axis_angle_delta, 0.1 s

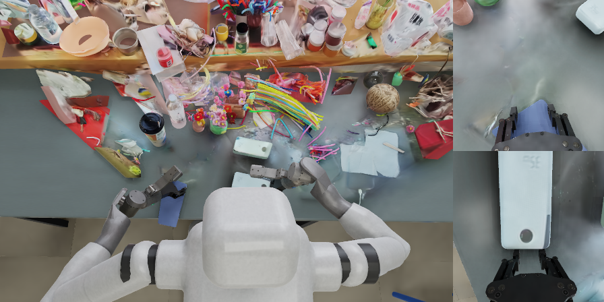R 277 -142 21, 4 23 -97, 98 -20 0, 31. L 291 223 22, 44 -48 -76, -75 -66 -1, 50. Camera 5 47 1256, 32 -1 -95, 0 -100 1

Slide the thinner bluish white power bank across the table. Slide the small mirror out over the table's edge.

right position: 0.4 1.3 0.1; rotation: -0.01 0.00 1.00 1.4; gripper: 3.1
left position: -1.1 0.9 -0.2; rotation: 0.06 0.24 -0.97 2.1
